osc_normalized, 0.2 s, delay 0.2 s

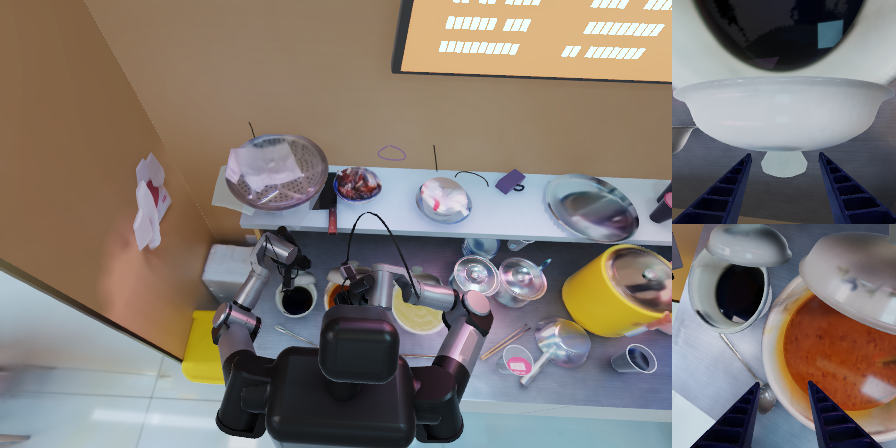R 315 3 197, 20 39 -90, 43 -86 -28, 44. L 491 179 89, 17 -17 -97, 11 98 -15, 62. Camera -96 19 1336, 54 2 -84, 5 -100 1

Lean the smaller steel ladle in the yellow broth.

[0.000, 0.000, 0.000, 0.000, 0.000, 0.000, 0.16, -0.022, 0.018, 0.092, -0.002, 0.006, -0.001, -0.24]
